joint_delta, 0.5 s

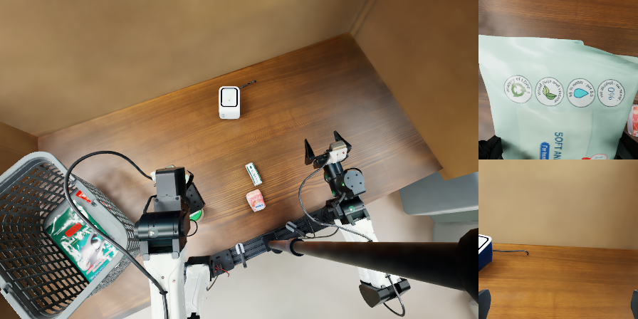R joints -3 1 1 1 4 -6, 244 -279 205, 99 -14 2, -14 -98 12, 101. L joints -18 64 81 -85 -7 -22, 208 207 282, 40 -1 -92, 8 -100 4, 65. Camera 52 100 936, 30 -12 -95, -37 -93 0

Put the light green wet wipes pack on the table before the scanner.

L333654317642521339460
